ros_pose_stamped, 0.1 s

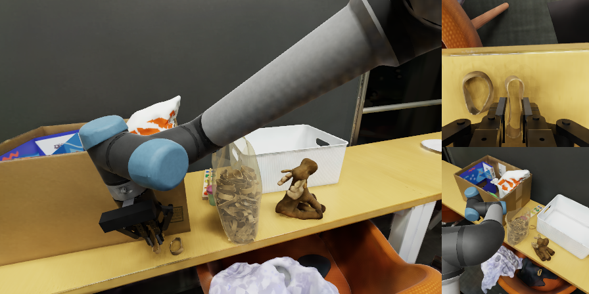R 687 366 47, 8 -20 -98, 36 92 -16, 12. Camera 248 447 420, 79 -50 -34, -55 -84 -4
pose: {position: {x: 0.6869, y: 0.3657, z: 0.0471}, orientation: {x: 0.181, y: 0.978, z: -0.090, w: 0.056}}
gripper: {position: 0.0116}

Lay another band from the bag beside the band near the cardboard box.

pose: {position: {x: 0.6869, y: 0.3658, z: 0.0447}, orientation: {x: 0.180, y: 0.978, z: -0.090, w: 0.055}}
gripper: {position: 0.0000}
